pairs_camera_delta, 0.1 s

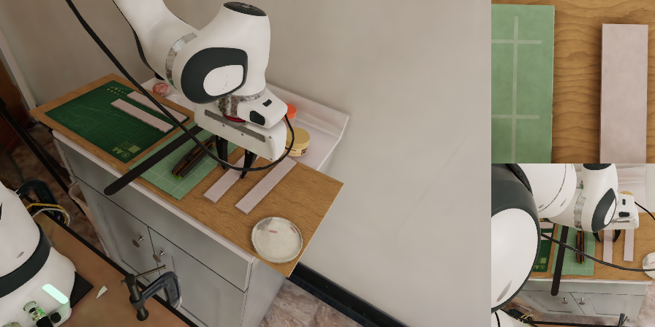R -23 10 707, -7 71 70, 84 42 -35, 46. Camera 533, 7 -71 -70

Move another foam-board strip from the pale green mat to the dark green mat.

position x=+1 y=+3 z=+4 rotation rx=-0.3 ry=+0.1 rz=+0.1 grip=+1
